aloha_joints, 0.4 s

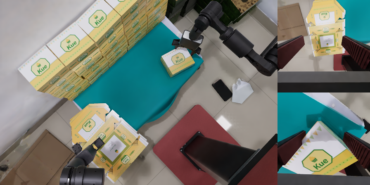R joints -72 94 111 -82 6 96 70, 475 -295 41, 0 0 -100, -90 -43 0, 86. L joints 49 80 -85 -106 -32 130 -44, 431 385 289, 10 -1 -100, -6 -100 0, 86. Camera 378 154 1204, 9 -9 -99, -70 -72 0
[0.863, 1.400, -1.490, -1.858, -0.559, 2.272, -0.761, 1.00, -1.259, 1.647, 1.933, -1.433, 0.113, 1.680, 1.215, 1.00]

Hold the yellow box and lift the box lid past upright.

[0.812, 1.496, -1.179, -1.654, -0.396, 1.922, -0.780, 1.00, -1.259, 1.647, 1.933, -1.433, 0.113, 1.680, 1.215, 1.00]
